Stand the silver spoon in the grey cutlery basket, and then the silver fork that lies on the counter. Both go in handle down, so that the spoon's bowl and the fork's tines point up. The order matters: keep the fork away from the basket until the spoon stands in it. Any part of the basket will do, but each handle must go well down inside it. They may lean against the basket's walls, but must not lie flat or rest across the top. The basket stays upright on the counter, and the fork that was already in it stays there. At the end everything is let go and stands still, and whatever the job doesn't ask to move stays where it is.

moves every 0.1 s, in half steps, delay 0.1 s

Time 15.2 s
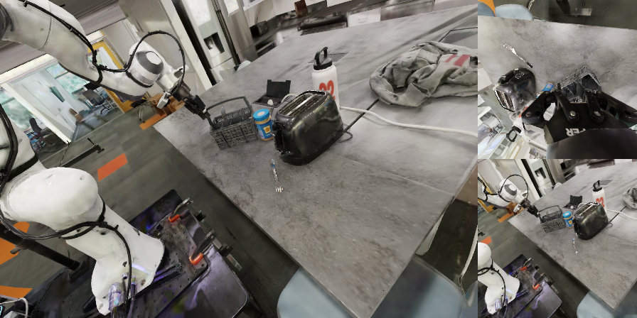C535 R433581442530595494429526566044e379460349

R567542332504448524500
R567546340505450520500
R568548350505452516500
R567550364505456514500
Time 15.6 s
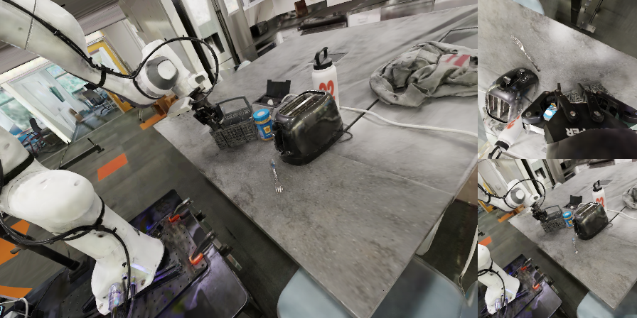C535 R448588419519598500413517546044e382458339

R564550374505458512500
R559550390507460510500
R559552402507464510500
R558556412505466508500
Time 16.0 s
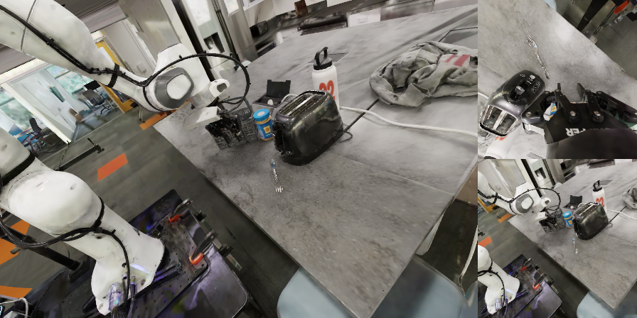C535 R460594402512599506405509529044e385458337

R561558418504468506500
R565562424504468504500
R571564428504470504500
R574568437504470504500
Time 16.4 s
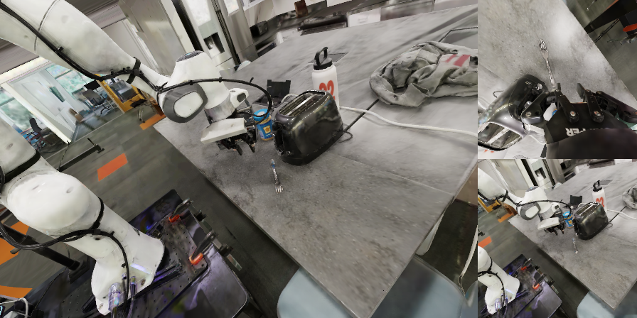C535 R470602390506599510401504514044e391461341

R574570443504472504500
R565570456502474504500
R556570468502478504500
R541560483502482504500
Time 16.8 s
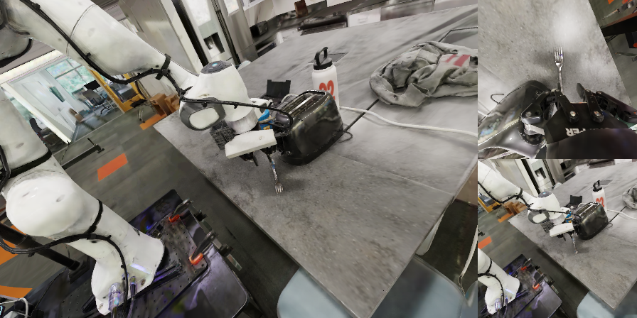C535 R481611382503599513400503501044e400466348

R528552494502486504500e555534518
R514534499502490504500e536520506
R504518498502494504500
R498506496
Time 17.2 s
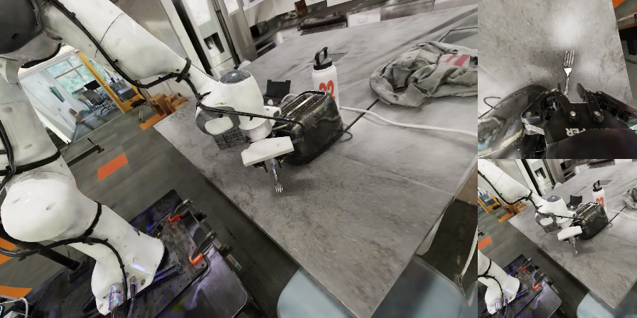C535 R486618382501599513400501495044e407470351

R494500496
R490498495
R490498495
R490498495
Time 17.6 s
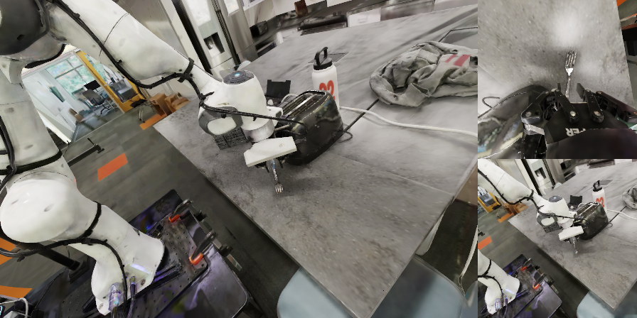C535 R486618382500599514400501495044e408471351

R492498495
R492498495
R492498497
R492496497
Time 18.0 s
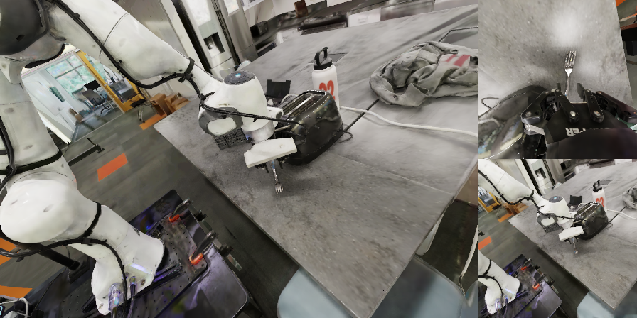C535 R485618381499599514400500495044e408471351

R494496500
R496494500
R498494500
R498496500
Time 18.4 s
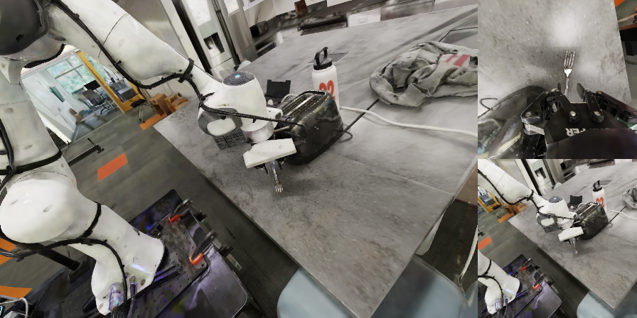C535 R485618381499599514400500495044e408470351

hold
hold
hold
hold
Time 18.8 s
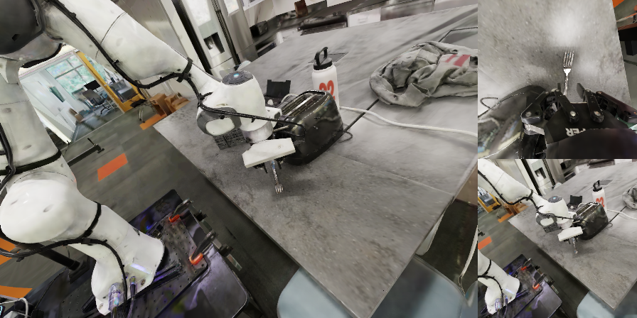C535 R484618381499599514400500495044e407470351

hold
R502522502498500498484
R500542504498500498484
R502562504498500498487
R504578502
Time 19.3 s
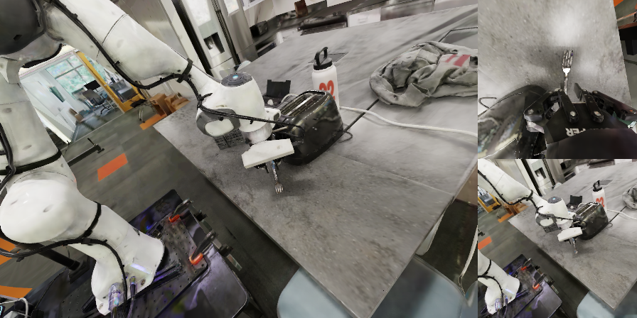C535 R483620382500599515400500495027e408471352

R508574499
R512564499
R518544501
R522528503
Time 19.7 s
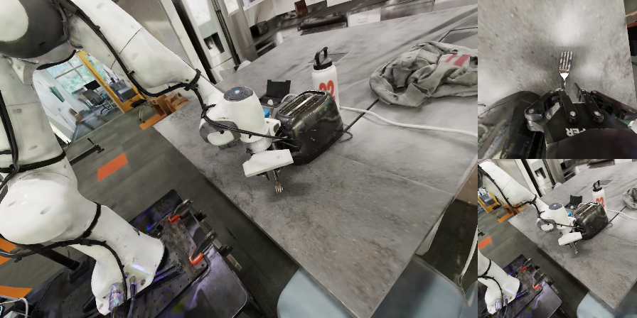C535 R481628382499599514400500495028e412474354

R522518503
R520514503
R516514503
R510512503
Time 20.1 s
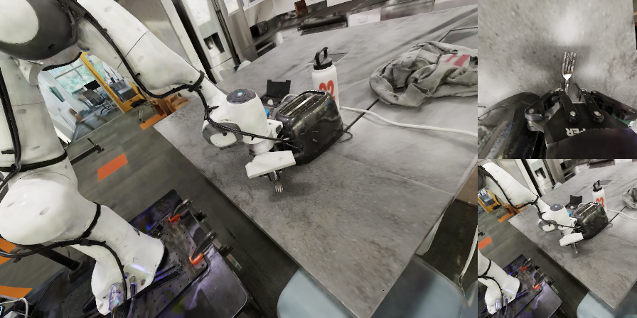C535 R484629382500599514400501495028e413476355

R504510500
R502504500
R500500500500500500472
R498496500502500500472
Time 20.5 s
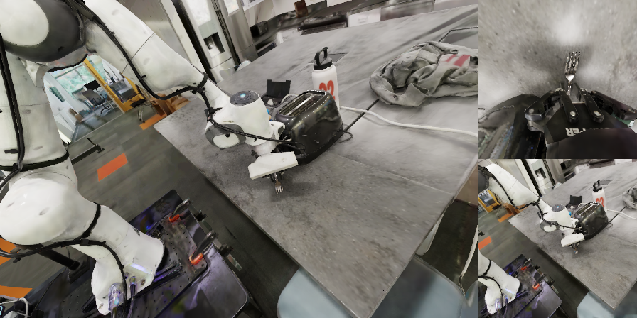C535 R484631382500599513400501495025e415477356

R498496500502500500475
R498496500500500500484
R498496498500500500491
R496496500500500500491
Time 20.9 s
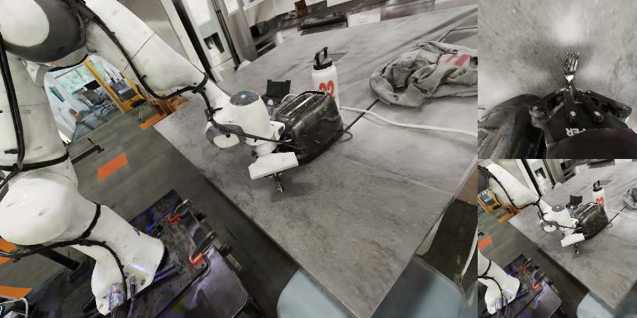C535 R485631382500599514400501495008e415477356

R496496500500500500491
R498496500
R498496500
R498496500
R496496500
R496496500
R496496500
R496496500
R496498500
R496498498
R496500498
hold
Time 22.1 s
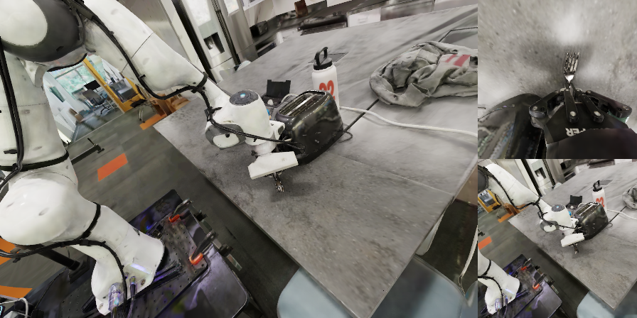C535 R484630382500599514400501495008e414477356

hold
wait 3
R496488496
R491476491
R481458485504512504491
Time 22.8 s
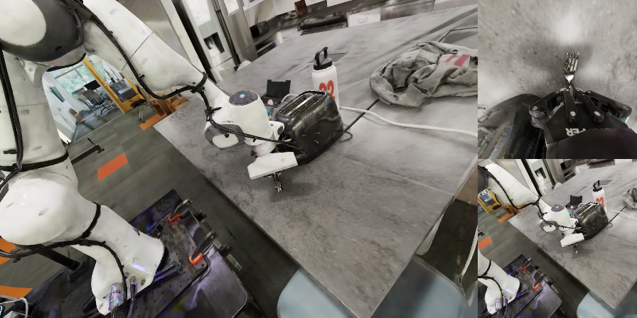C535 R484630382500599514400501495008e413476355

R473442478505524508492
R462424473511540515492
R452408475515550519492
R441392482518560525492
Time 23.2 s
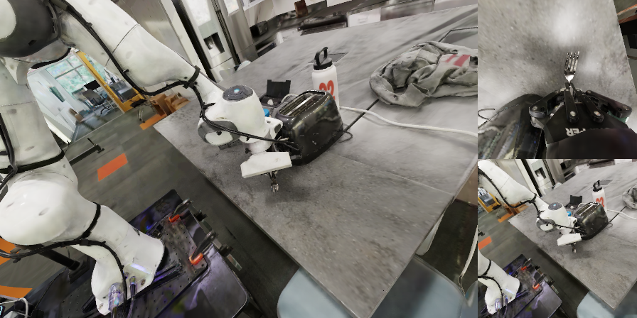C535 R481622378499598517400497509008e408470349

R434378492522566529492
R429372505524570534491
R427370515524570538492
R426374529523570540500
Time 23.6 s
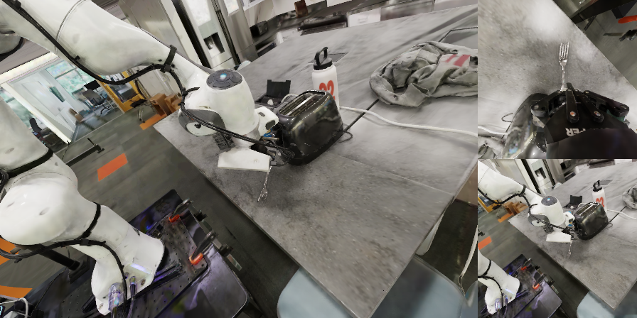C535 R473605378492595530410480540000e396462338

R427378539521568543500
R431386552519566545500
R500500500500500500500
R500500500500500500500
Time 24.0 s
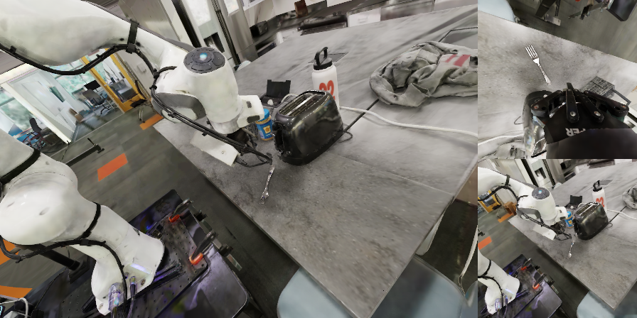C535 R464589383486590542429461559000e386457329

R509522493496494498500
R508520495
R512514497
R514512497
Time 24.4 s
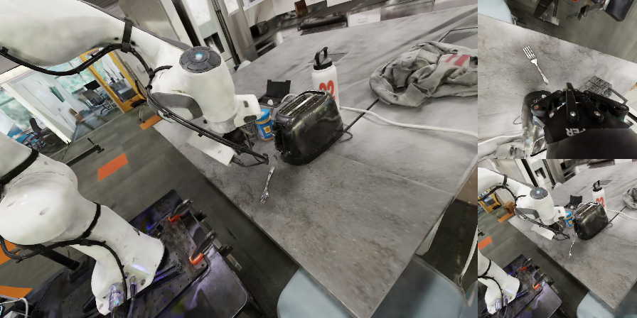C535 R463590382486590541428462558000e385457328

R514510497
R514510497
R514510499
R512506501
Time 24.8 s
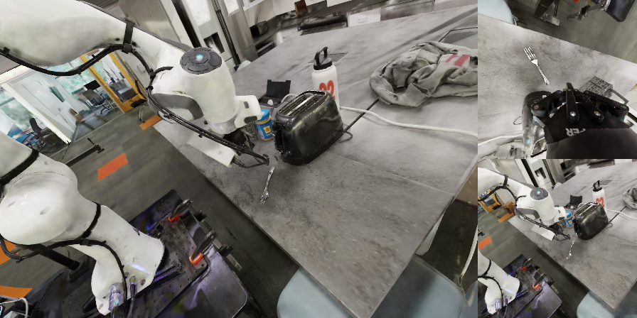C535 R464591382486590541428463558000e386457328

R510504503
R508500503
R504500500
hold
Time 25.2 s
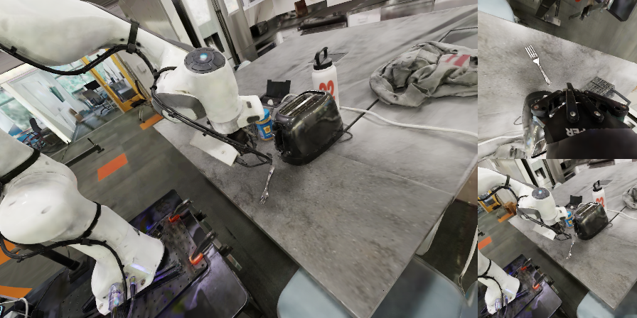C535 R465592382486591540427463558000e387458329

hold
hold
hold
R504512496496494494535
R511526491493490490535
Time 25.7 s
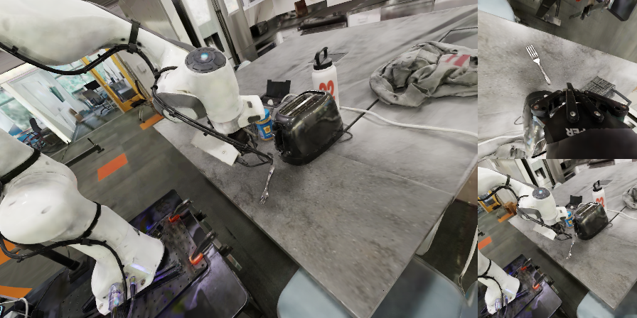C535 R466592382486591540427464557002e388458330

R523556481485480481532
R530580476478472474523
R532602474472464470514
R530614476468462470505
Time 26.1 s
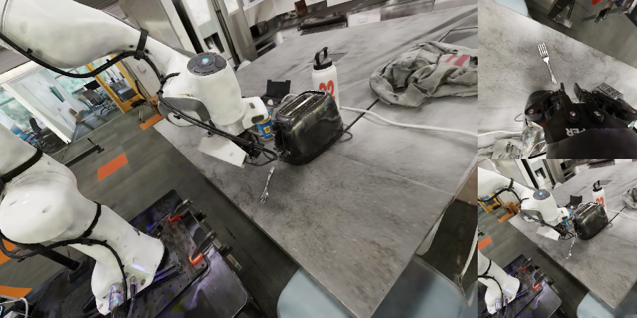C535 R471600379494595531417478551036e392460335

R521610483470464474500
R515602489471466478500
R510578495479474485500
R508558499485480489500
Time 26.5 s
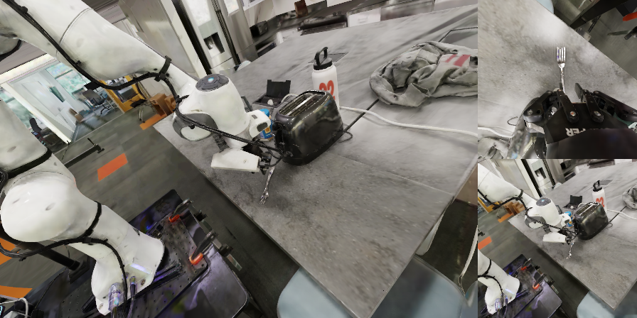C535 R473615376501599515407496537035e399464344

R508534501492488493500
R508516503496494496500
R506504502
R504500502
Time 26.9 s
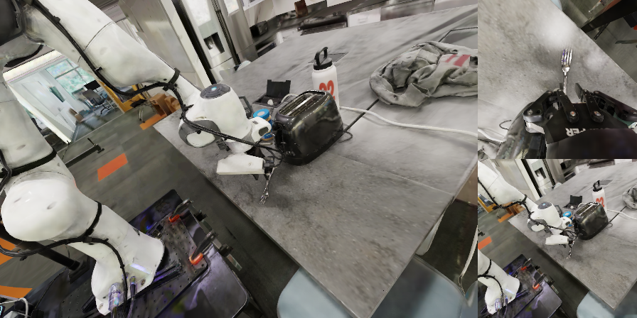C535 R474619376503599512405499532035e402467348

hold
hold
hold
hold
hold
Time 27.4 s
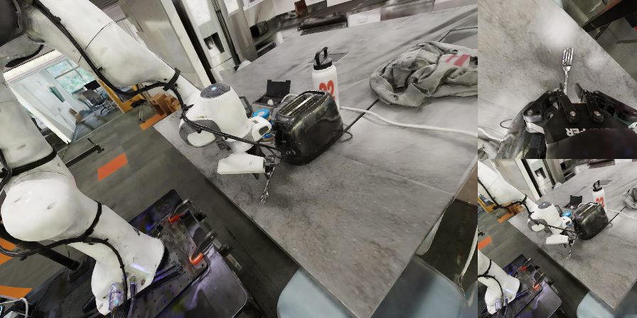C535 R474619376504599512405500532035e402467348

hold
hold
hold
hold
hold
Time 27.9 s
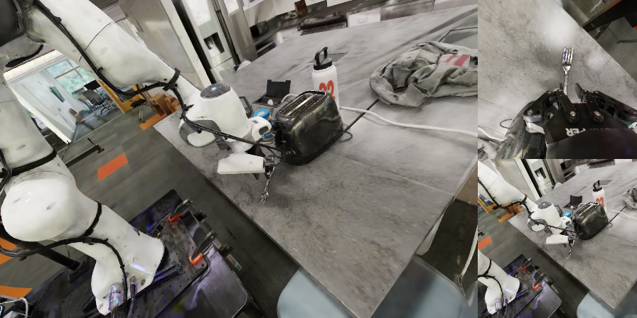C535 R474619376504599512405500532035e402467348

hold
hold
hold
R498520502500500500491
R500538504500500500491
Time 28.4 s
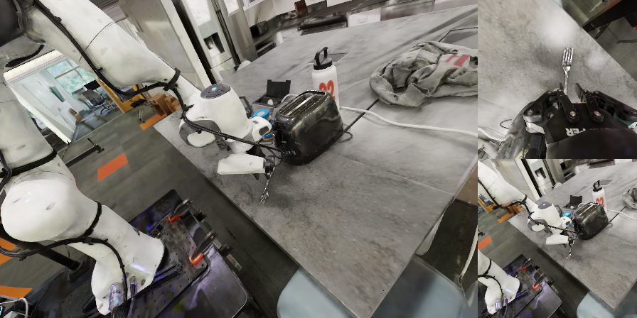C535 R474619376504599512405500532033e403467349

R502556504500500500493
R506566504
R512558507
R516548507
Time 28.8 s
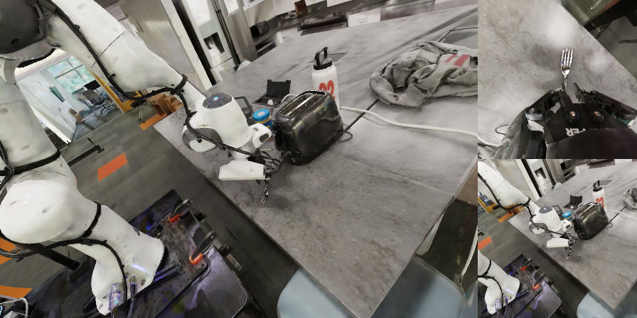C535 R473627376504599512405500532026e407470351

R518528507
R515514509
R513504509
R511500509
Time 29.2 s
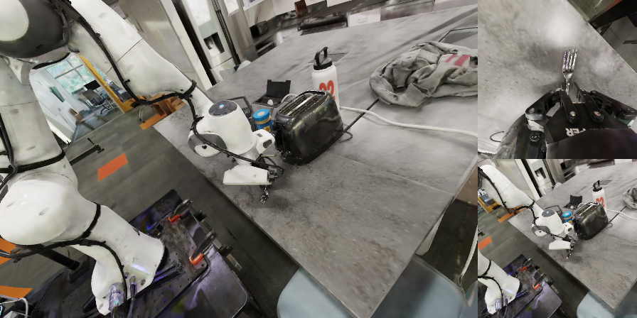C535 R474631376504599511405500532026e410473353

R510498507
R508500507
R506500504
R504502502
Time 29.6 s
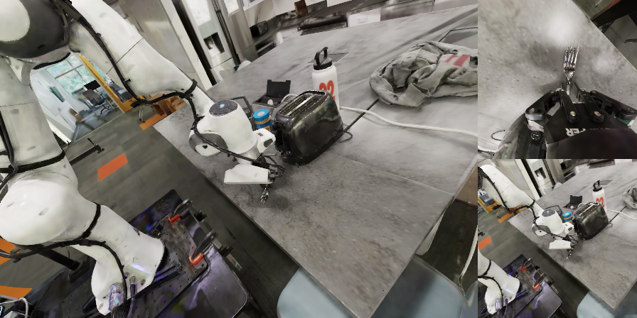C535 R475630377504599512405500532026e411473354

R502502502500498500474
R500502500500498500474
R498500500500500500477
R498500500500500500486
